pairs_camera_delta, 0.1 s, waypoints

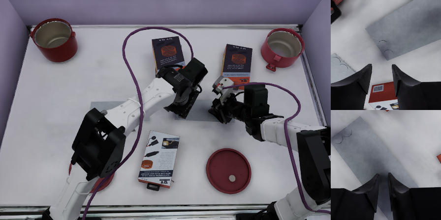R 166 -5 920, -66 -26 71, 64 -69 34, 16. L 35 3 889, 10 15 98, 87 48 -16, 40. Camera 854, 2 -42 -91

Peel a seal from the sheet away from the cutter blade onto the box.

R: position x=-2 y=+8 z=+5 rotation rx=-0.6 ry=-0.6 rz=-1.6 grip=-1 | L: position x=+10 y=-5 z=+1 rotation rx=-1.7 ry=+3.6 rz=-0.5 grip=-1
